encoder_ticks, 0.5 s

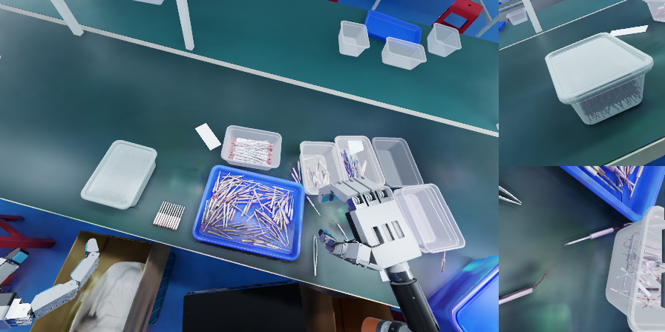R joints 91 -108 55 91 -88 -25 -110, 418 -204 118, 15 10 -98, -91 41 -10, 62, tips -100 -56 142, -115 -135 144, -87 -150 140, -60 -166 137. L joints -94 -52 -122 92 -102 -129 -27, 391 472 107, 94 -1 -35, -1 -100 1, 106, tips -104 46 145, -136 172 142, -106 187 141, -75 199 139. Camera 348 62 631, 41 -12 -90, -9 -99 10
3079,819,2675,3083,1045,1768,799,62,-100,-56,142,-115,-135,144,-87,-150,140,-60,-166,137,976,1457,657,3095,887,581,1737,106,-104,46,145,-136,172,142,-106,187,141,-75,199,139

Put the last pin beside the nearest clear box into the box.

2982,908,2576,3268,1319,1632,551,65,-99,-56,142,-115,-134,144,-87,-149,140,-60,-166,137,976,1457,657,3095,887,581,1737,109,-103,46,145,-135,172,142,-106,187,141,-75,199,139
